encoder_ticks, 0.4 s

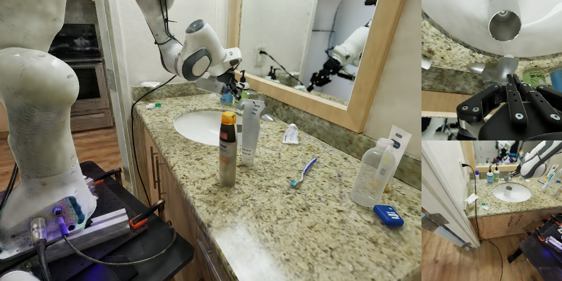R joints 11 21 -8 -129 16 190 -9, 692 -4 105, 65 -5 -76, 9 100 0, 6. Camera -92 -574 374, 66 61 -44, 68 -73 2
2174,2284,1955,580,2226,4215,1949,6

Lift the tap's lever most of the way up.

2142,2322,1971,647,2219,4188,1939,7
